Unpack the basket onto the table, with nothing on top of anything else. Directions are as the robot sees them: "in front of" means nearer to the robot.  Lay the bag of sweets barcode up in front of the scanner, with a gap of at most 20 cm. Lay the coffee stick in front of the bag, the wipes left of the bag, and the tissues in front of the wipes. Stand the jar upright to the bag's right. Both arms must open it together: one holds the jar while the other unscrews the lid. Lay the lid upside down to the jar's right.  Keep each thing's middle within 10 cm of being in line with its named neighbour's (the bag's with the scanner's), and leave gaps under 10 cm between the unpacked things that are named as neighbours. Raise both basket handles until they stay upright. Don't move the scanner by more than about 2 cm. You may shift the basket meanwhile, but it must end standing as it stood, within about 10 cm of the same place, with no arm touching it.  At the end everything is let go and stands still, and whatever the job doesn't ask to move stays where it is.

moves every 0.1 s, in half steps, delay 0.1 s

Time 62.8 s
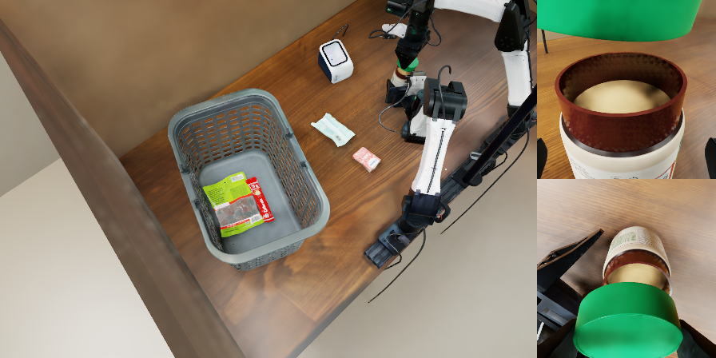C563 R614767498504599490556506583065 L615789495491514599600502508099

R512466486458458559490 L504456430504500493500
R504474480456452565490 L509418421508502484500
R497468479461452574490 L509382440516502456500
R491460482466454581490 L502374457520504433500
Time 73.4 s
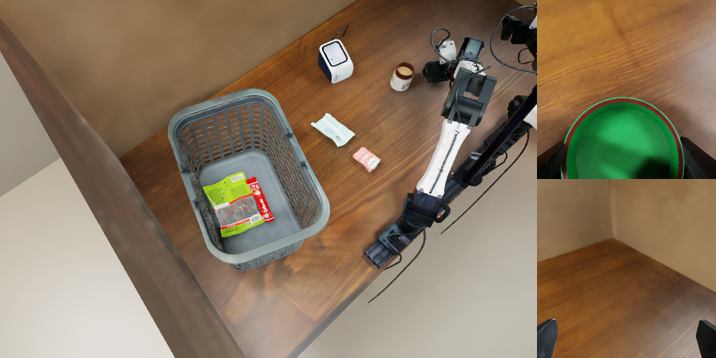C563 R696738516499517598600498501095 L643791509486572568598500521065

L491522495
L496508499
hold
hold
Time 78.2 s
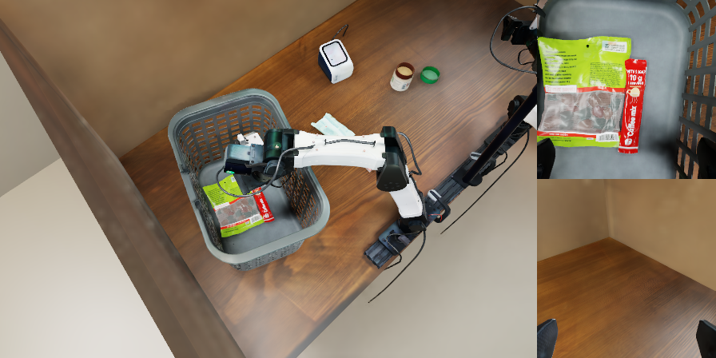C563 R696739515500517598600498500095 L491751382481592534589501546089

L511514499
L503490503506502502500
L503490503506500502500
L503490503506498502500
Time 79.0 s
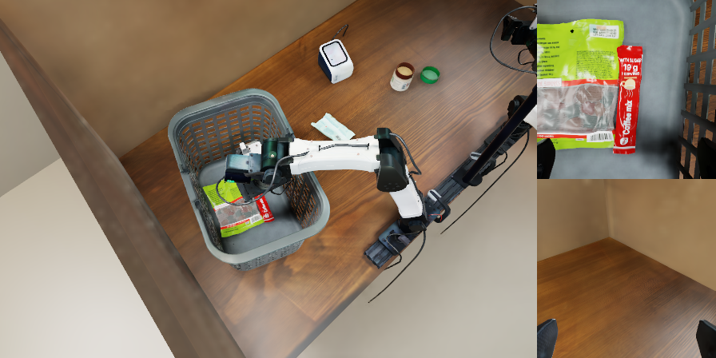C563 R696739515500517598600498500095 L492757381485593533590499544089

L502486504
L502486504
L502488501
L500490500
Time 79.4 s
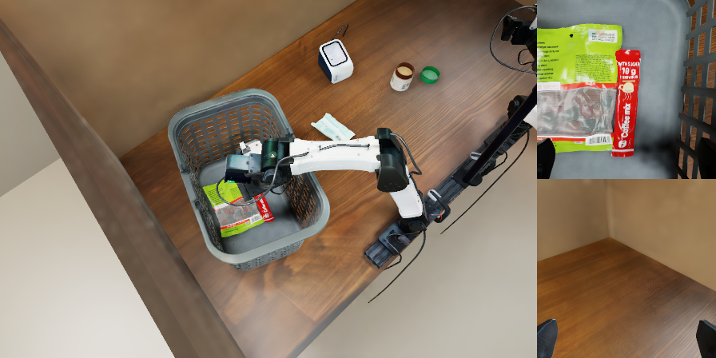C563 R696739515500517598600498500095 L492756381485592535590498543089

L500494500
hold
hold
hold
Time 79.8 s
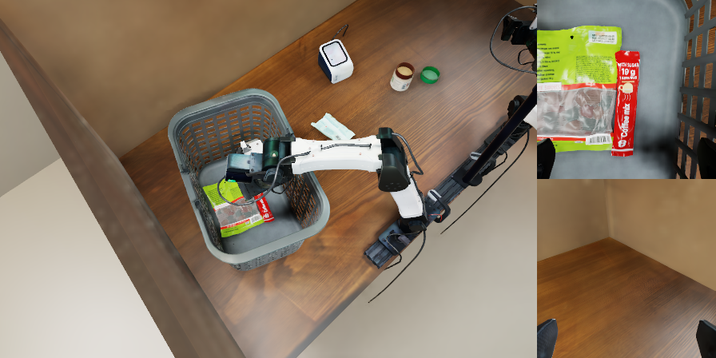C563 R696739515500517598600498500095 L493755381484592536590498543089

L500528497491502495494
L500558497481506489494
L501560496482506487488
L501586496474508481488
L503608497471512476488
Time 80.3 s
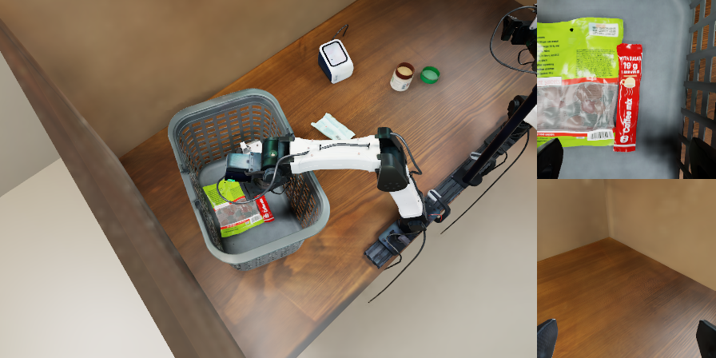C563 R696739515500517598600498500095 L493757381486594531590499543076

L503598497474510478488
L501598496473510480488
L502596494471510481488
L503602497474510484488
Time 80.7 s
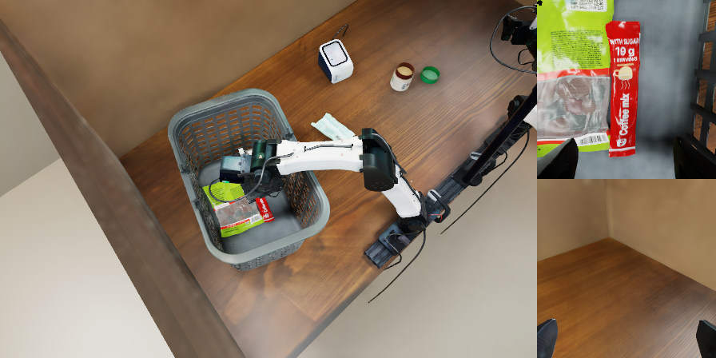C563 R696739515500517598600498500095 L493769381496598522592495539057

L503604497479508485488
L504578495485506490489
L511580496487504487494
L513582500489504488500
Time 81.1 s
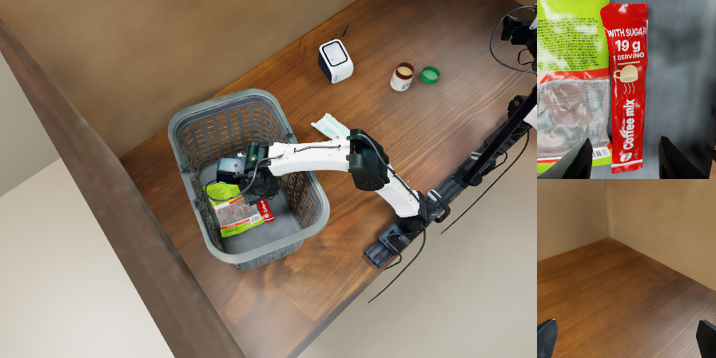C563 R696739515500517598600498500095 L492777381499599515593495537041

L514576502492504488500
L519572503492504488500
L516566503493502489500
L514560502493502489500
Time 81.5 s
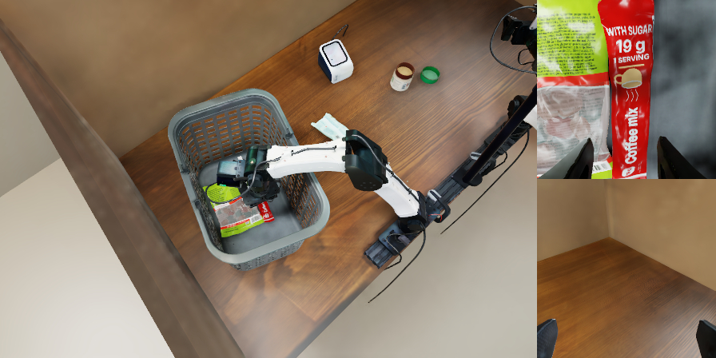C563 R696739515500517598600498500095 L492782381499599514593495537040

L517552501492502488500
L523550504492502488500
L529550506493502489500
L530548507493502489500
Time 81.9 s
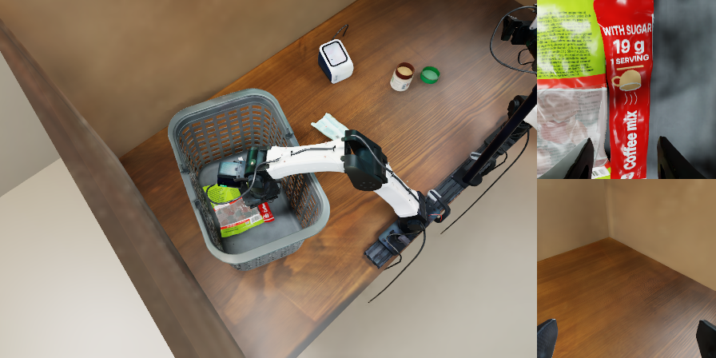C563 R696739515500517598600498500095 L493784381500599514593495536040

L530538507494502492500
L520528507494502495500
L517524504493500499500
L510520503491500505500
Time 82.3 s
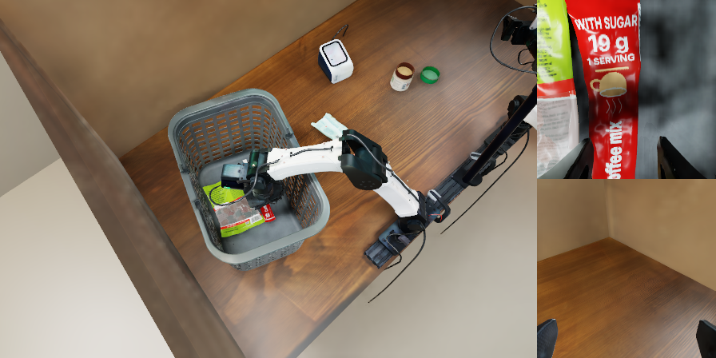C563 R696739515500517598600498500095 L496788382503599513593492535040

L510520501491500505500
L510520501492500504500
L508516499492498501500
L511514499493498499500
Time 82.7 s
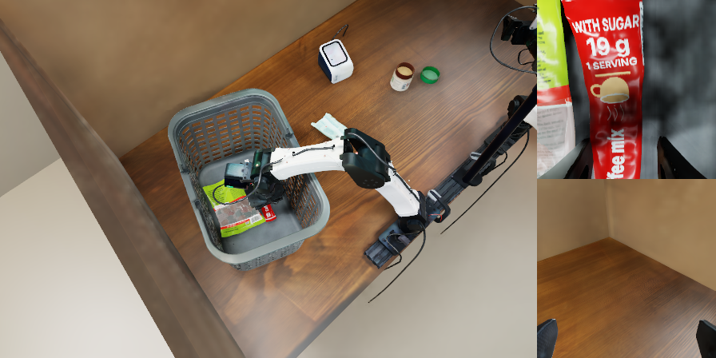C563 R696739515500517598600498500095 L496790382500599512594496535040

L508512499493498499500
L508510499494500498500
L508512499
L507512501
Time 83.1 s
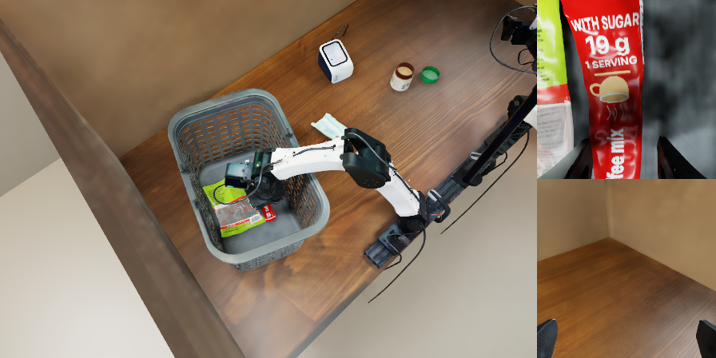C563 R696739515500517598600498500095 L496790382500599512593496535040

L507510501
L508510499
L507510501
L507510501
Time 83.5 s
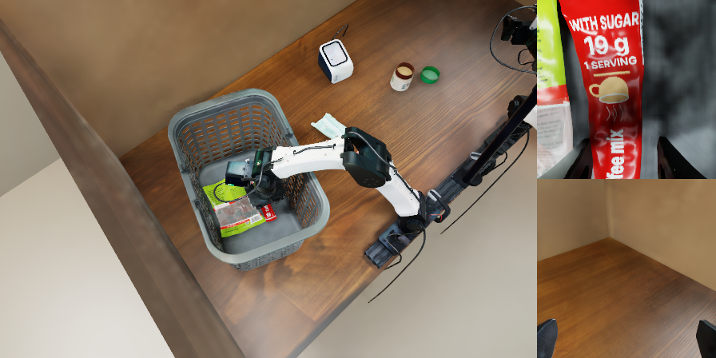C563 R696739515500517598600498500095 L497790382499600509594497535040

L507510501
L507510501
L506508500
L506508500
L506508500
L506508500
L506508500
L506508500
L504508501
L504508501
L504508501
L504508501
L504506501
L504508501
L503508500
L503506500501500498495
L504508501501500498495
L504506501501500498494
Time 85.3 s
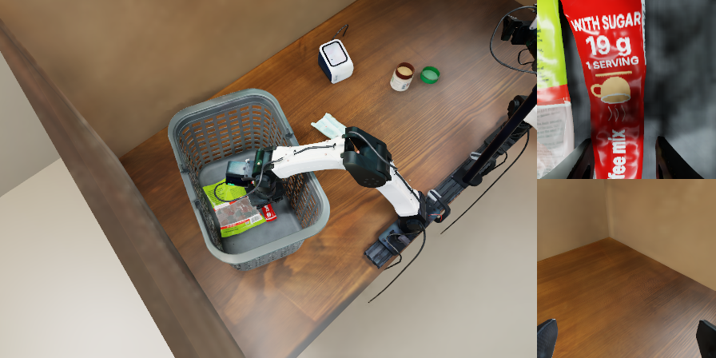C563 R696739515500517598600498500095 L496790382499600509594498535037

L506506502500500497494
L506506502501500496494
L506506502503500497494
L506506502503500497494
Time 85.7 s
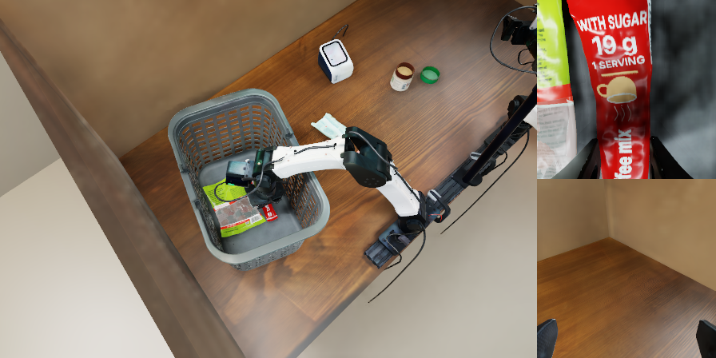C563 R696739515500517598600498500095 L496790382498600509594499535030

L506506502503500497494
L506506502503500497495
L506506502503500497507
L503488503
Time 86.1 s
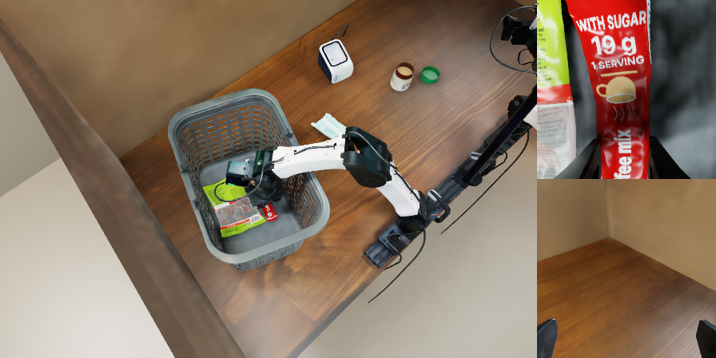C563 R696739515500517598600498500095 L496790382498600509594499535029

L502470501
L491446498
L464422496
L439410495503500515500
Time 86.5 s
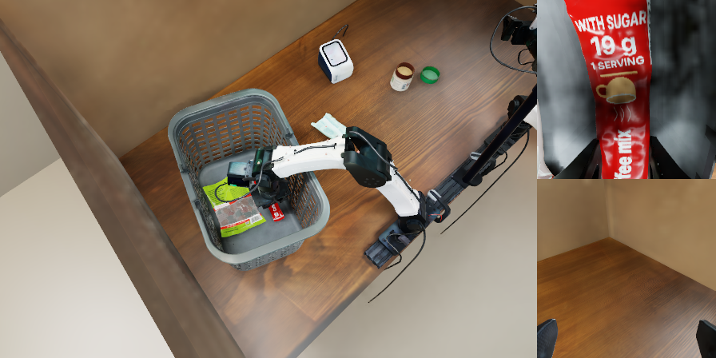C563 R696739515500517598600498500095 L501788381507599508593491535029

L436414496503500518500
L450440494503500515500
L460462495503500513500
L467474493504500511500
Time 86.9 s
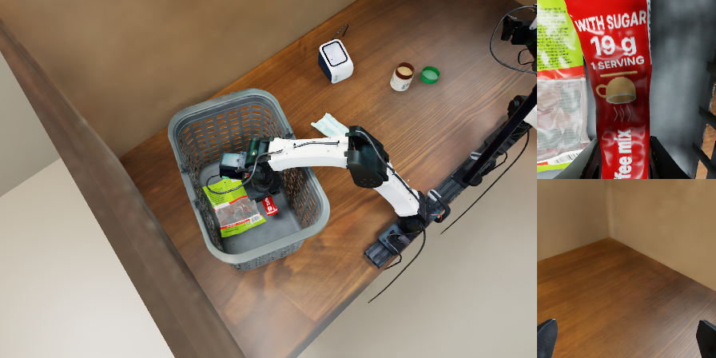C563 R696739515500517598600498500095 L496779382504600508593493535029

L470474493503500513500
L470470493503500513500
L471470494503500513500
L475474495502500510500
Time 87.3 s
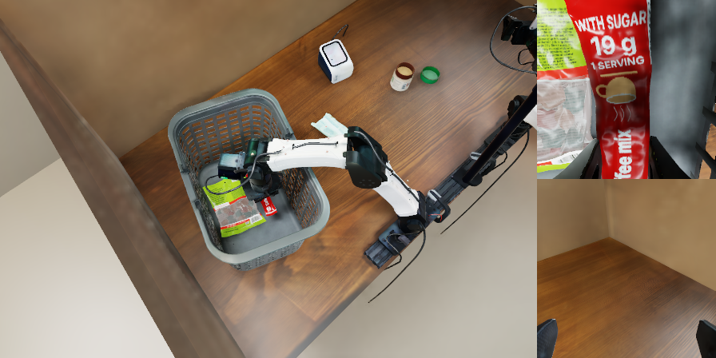C563 R696739515500517598600498500095 L495779382503600508593494536029

L486484498502502507500
L492490501
L496496502
L497496500
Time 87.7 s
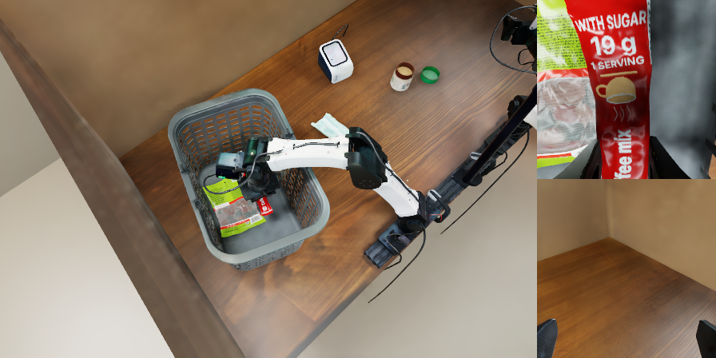C563 R696739515500517598600498500095 L492777381500600509594496535029

hold
hold
L496456502499500507500
L492416506500500513500
L490366512498504527500
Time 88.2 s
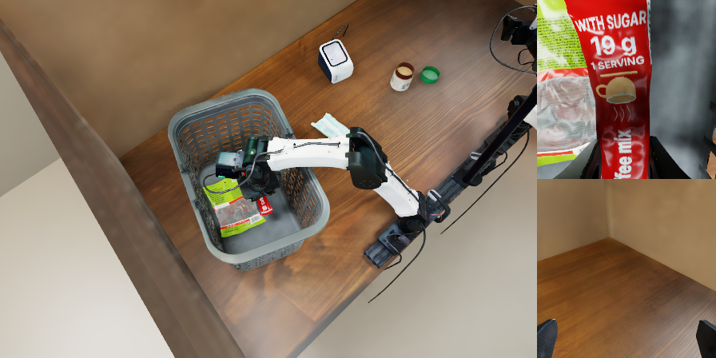C563 R696739515500517598600498500095 L492774381500600509594496535029

L490334521496506539500
L504312527494508547500
L516306537493510552500
L539318541493512549500
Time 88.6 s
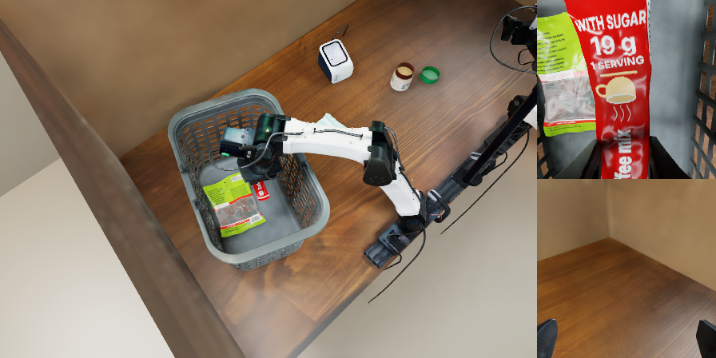C563 R696739515500517598600498500095 L491751384484598510594512532029

L552332541493512549500
L575352547492514543500
L594366553493516539500
L619416563494520523500
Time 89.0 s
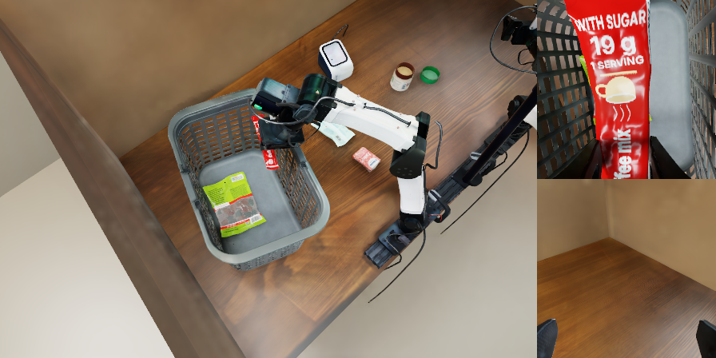C563 R696739515500517598600498500095 L500724393461591512591536521029

L634464568491524508500
L637522567485528490500
L632554566481528482500
L629578558478528476500
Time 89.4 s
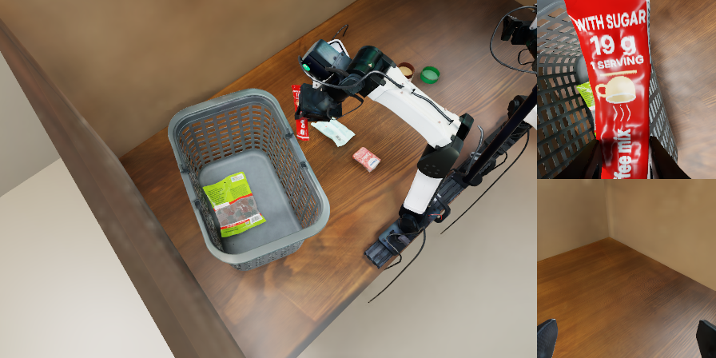C563 R696739515500517598600498500095 L522717407460590517591541502029

L628586555478530476500
L626590548478530476500
L626590546478530476500
L625592544480530478500
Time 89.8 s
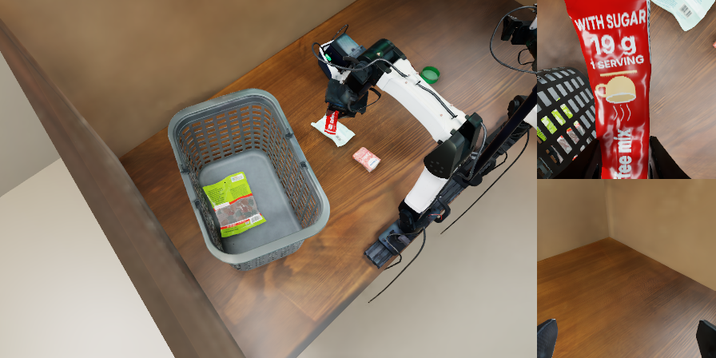C563 R696739515500517598600498500095 L544732419478597513594524477029

L626592548481532479500
L627592554485532480500
L627596557487532481500
L627602557487532481500
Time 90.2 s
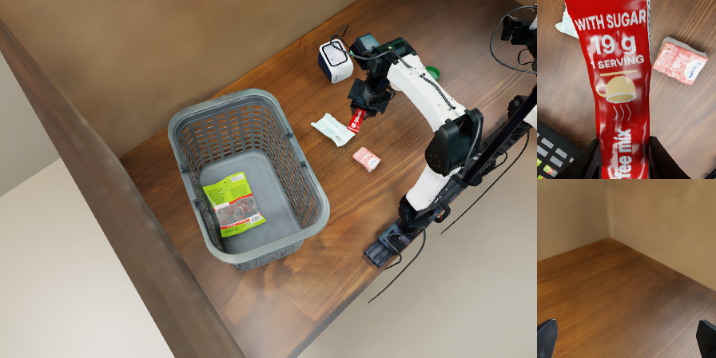C563 R696739515500517598600498500095 L565746429491599507588512454029

L630608554487532481500
L629610548490530484500
L629612543493528484500
L625620532493526486500
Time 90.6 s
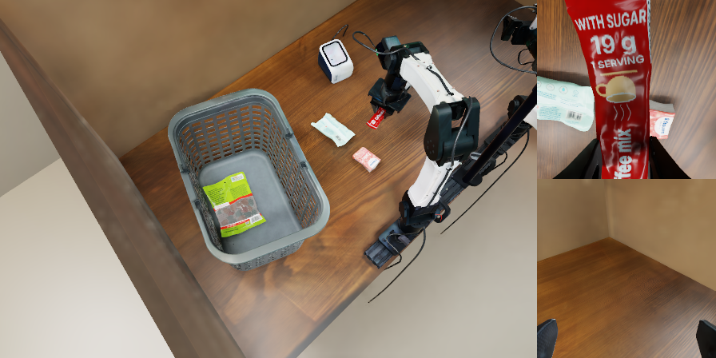C563 R696739515500517598600498500095 L585761441500600506577504436029

L620628522493524486500
L592638502491516489500
L564642486491508492500
L533620476488502495500
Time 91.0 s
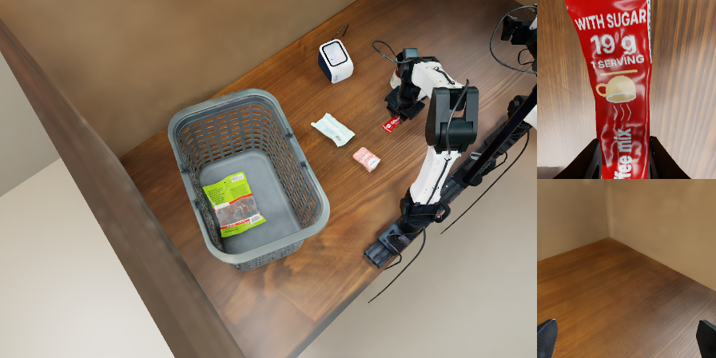C563 R696739515500517598600498500095 L602781448507599508567501425029

L517596470488500498500
L511558475492498501500
L509534476492498501500
L508520481494498500500
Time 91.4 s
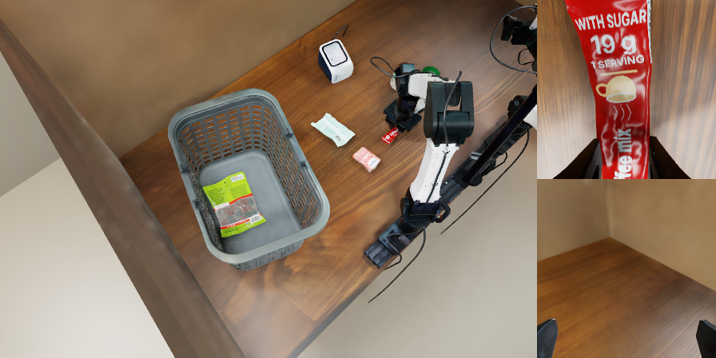C563 R696739515500517598600498500095 L604793447508599506566499425029

L507518482
L507518482494498500500
L507518480494498500500
L506514484
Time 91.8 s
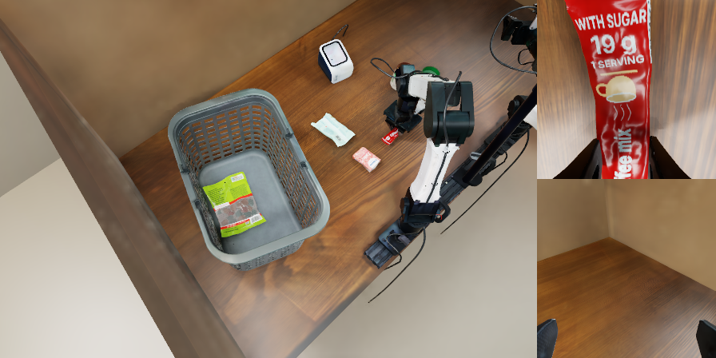C563 R696739515500517598600498500095 L605794446508600505566498425029

L503510490
L501504496
hold
hold
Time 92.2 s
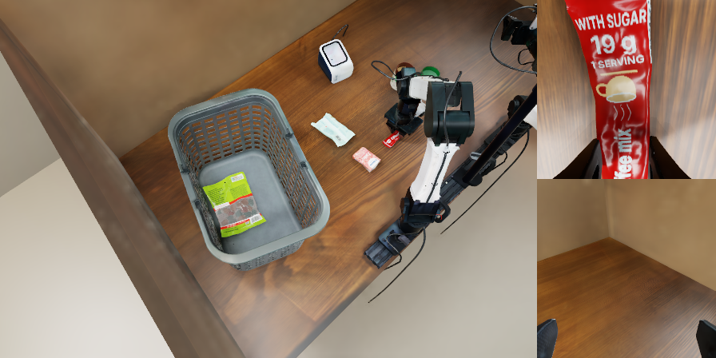C563 R696739515500517598600498500095 L605795445508600504567497426029

hold
L499500502499502502540
L499500502499502502540
L499468502500502500540
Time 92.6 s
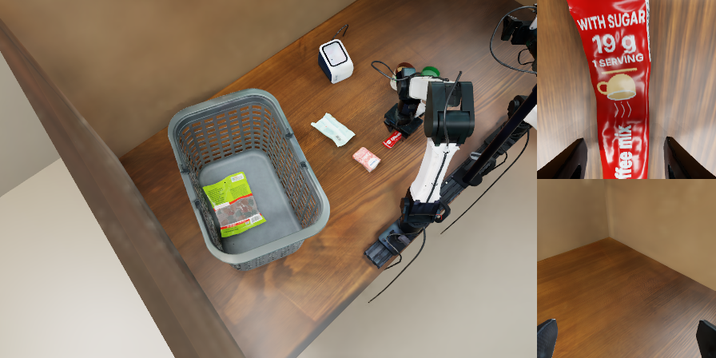C563 R696739515500517598600498500095 L606796444508600503567497426058

L497436503500500500526
L477388509506494500515
L454346524514488499500
L421334517520476498500
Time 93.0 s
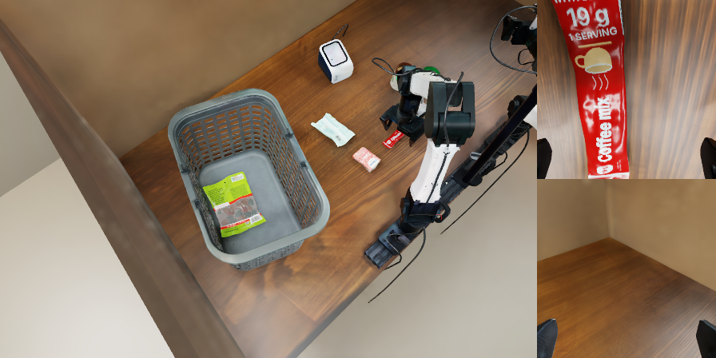C563 R696739515500517598600498500095 L605789440508600495568491427093

L394344505521468497500
L381364484521462497500
L378374474521460497500
L379376464525458498500
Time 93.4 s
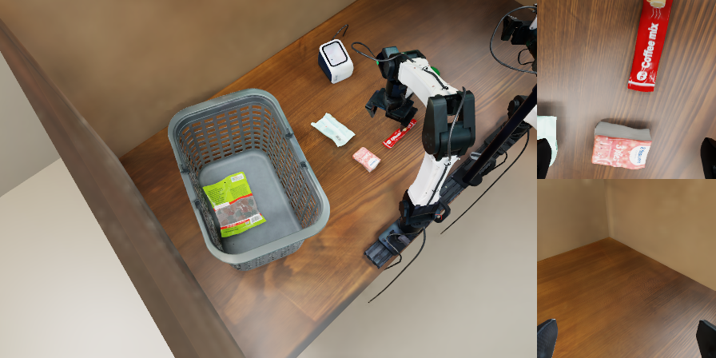C563 R696739515500517598600498500095 L587767438510600501581493442093

L380376459527456499500
L381376455531456503500
L382376454535454505500
L384376452538454511500
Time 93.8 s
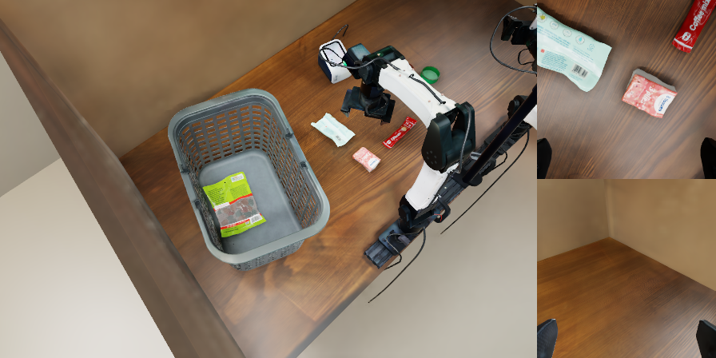C563 R696739515500517598600498500095 L566751430508599513595496468093

L385374451538454514500
L386372446540456518500
L387374445540456521500
L387378439538458524500
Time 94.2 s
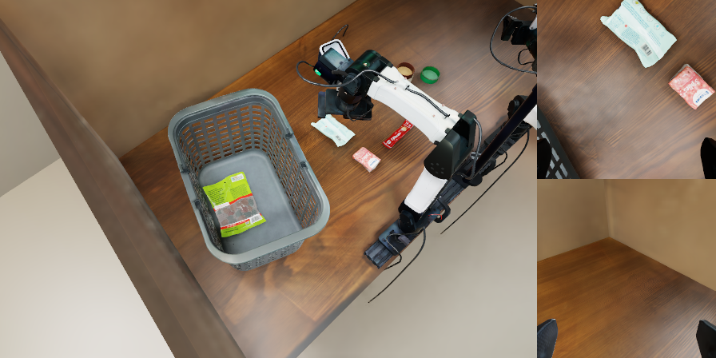C563 R696739515500517598600498500095 L544735420495595529600505498093

L389382436535460524500
L386396431529464524500
L381416427526466522500
L377448420520472517500
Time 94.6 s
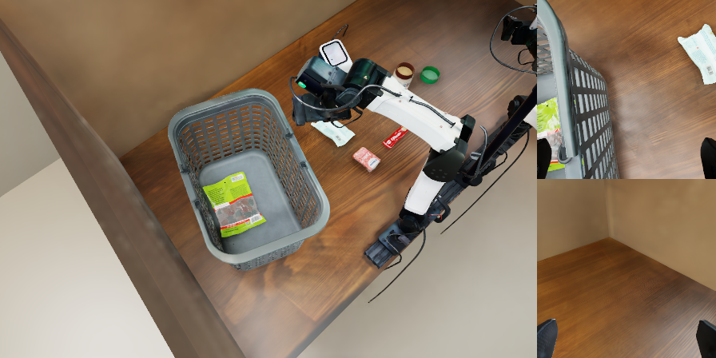C563 R696739515500517598600498500095 L523718408473587541595517526093

L372464416517476517500
L371496418511484512500
L376520417508490506500
L390552423504496498500
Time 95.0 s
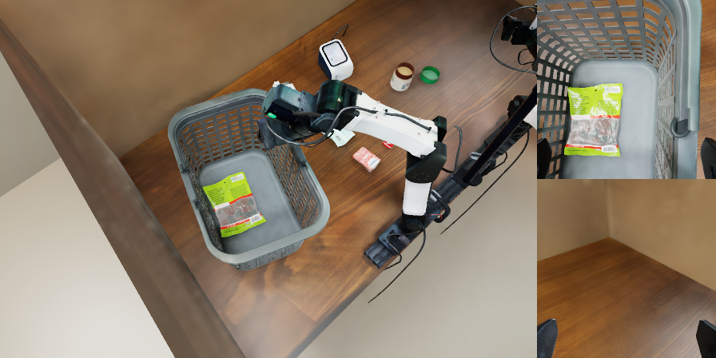C563 R696739515500517598600498500095 L501717393462583540588519543093

L398572425504500495500
L418592436502504488500
L431606445501506483500
L457596464500506482500
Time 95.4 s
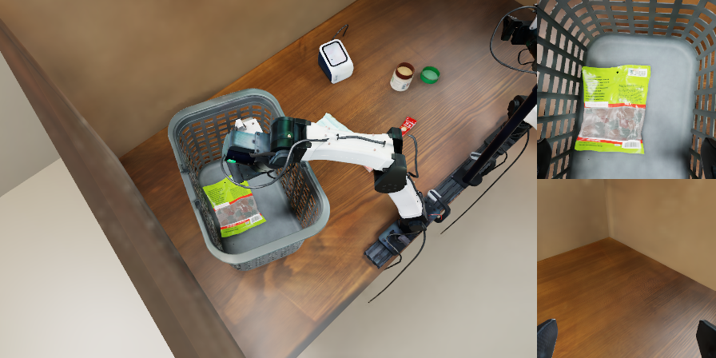C563 R696739515500517598600498500095 L485735381469587539588510547093

L480580478501506480500
L493534489502506491500
L494498492
L496480492502502507500
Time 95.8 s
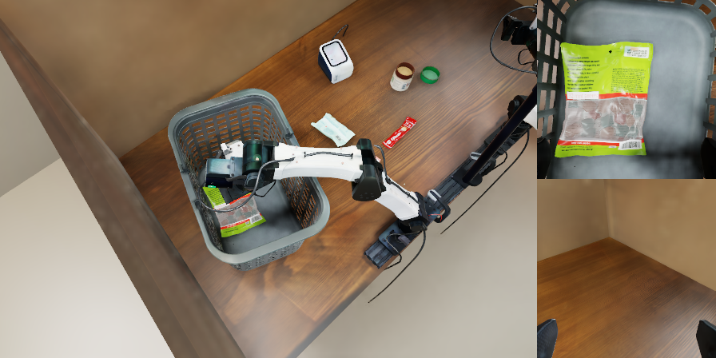C563 R696739515500517598600498500095 L481750378482590539589499545093

L496478492502502507500
L496478492503502505500
L496478492503502505500
L495484493
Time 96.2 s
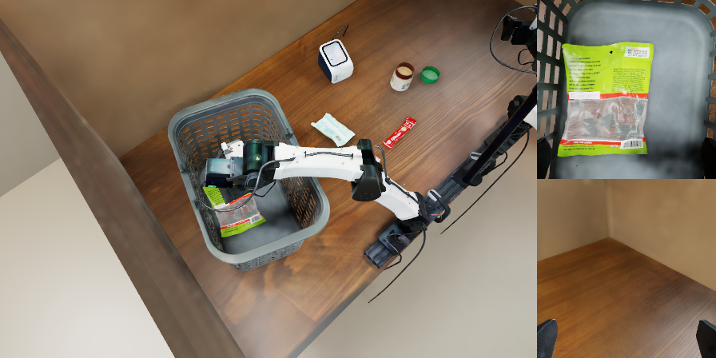C563 R696739515500517598600498500095 L481749378481590539590500544093

hold
hold
hold
hold
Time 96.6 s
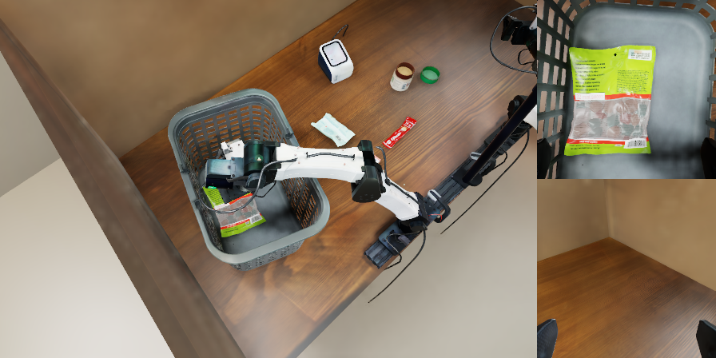C563 R696739515500517598600498500095 L481747377480589540590501544093

hold
hold
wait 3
L488528505502488504500
L475554511503480505500
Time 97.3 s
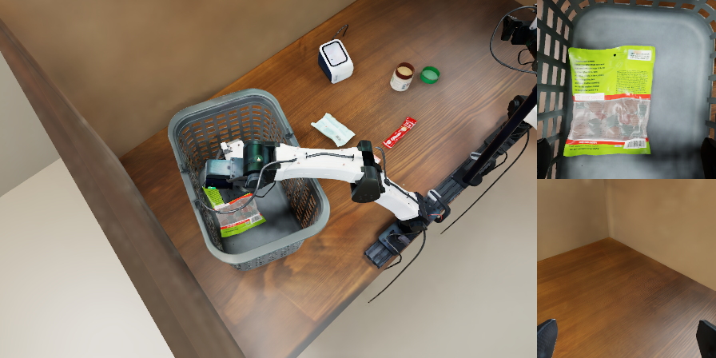C563 R696739515500517598600498500095 L479748377478589540590502544093

L488560514506476500500
L493548518507472501500
L486534520508468506500
L488530524508468506500
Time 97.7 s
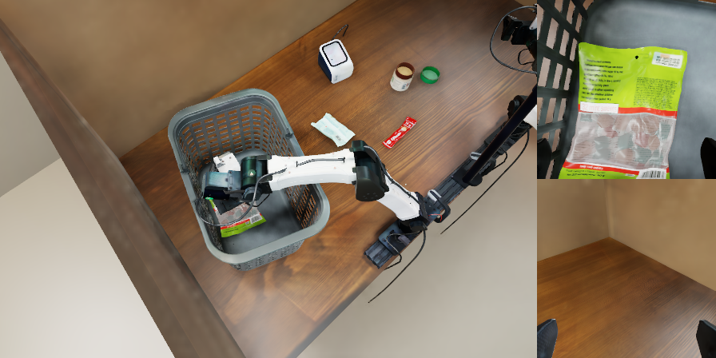C563 R696739515500517598600498500095 L473763377472587540584503554093

L491536524507470504500
L492536522506470502500
L493528518503472503500
L497514513502478501500
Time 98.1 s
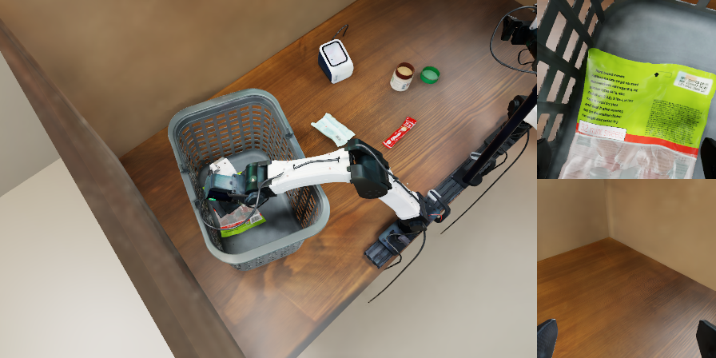C563 R696739515500517598600498500095 L469773380463584540576503565093

L499508507500484500500
L500508503498490499500
L502514501497494497500
L503514503497496497500
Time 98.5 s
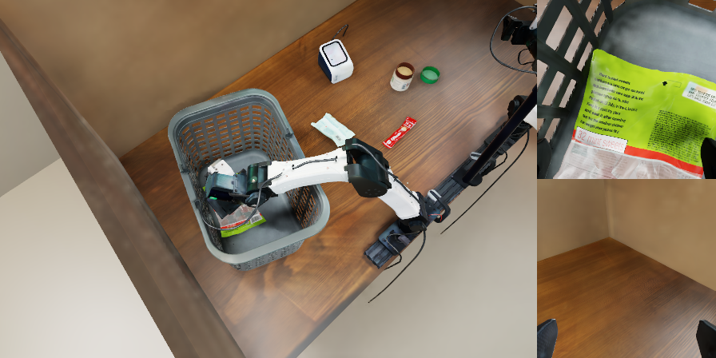C563 R696739515500517598600498500095 L468775381461583538572502570093

L502518501495496496500
L500524500497496495500
L497528500497496495500
L496526499497496495500
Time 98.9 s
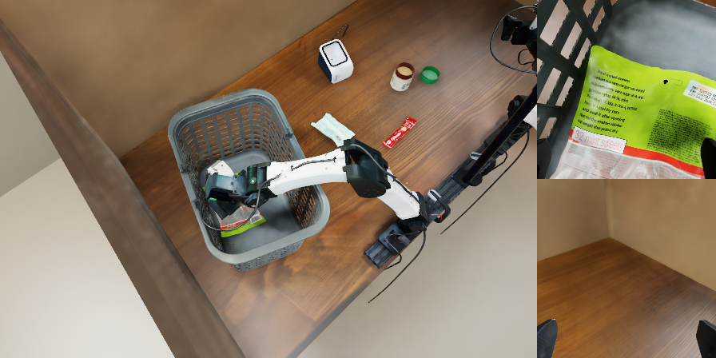C563 R696739515500517598600498500095 L468777381462584538572501570093

L493518499
L494506500
L496502502
L496500502
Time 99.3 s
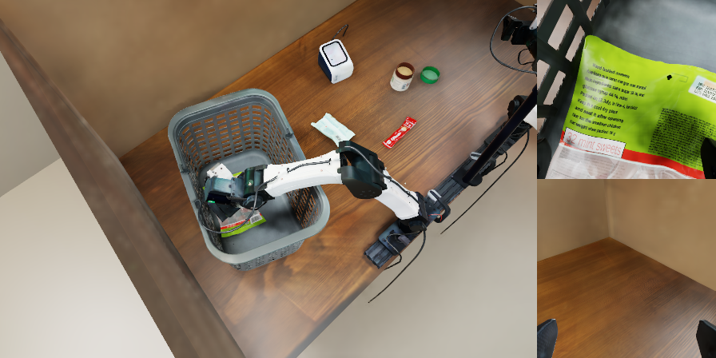C563 R696739515500517598600498500095 L468780381464585538572499570093

L494498500
L494498500
L494498500
hold
hold
